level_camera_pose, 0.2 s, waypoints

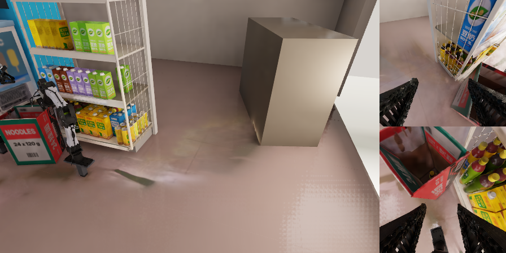R -1009 730 1413, -48 81 34, 61 3 79, 60. L -1387 617 1675, 71 48 51, 59 -1 -81, 94. Camera 1074, 0 53 85, 100 0 0
R248683603452581534561503579060 L153654669571548551559499419094

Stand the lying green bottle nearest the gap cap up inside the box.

R251679605449573545566501575060 L153654669571549551559499419094
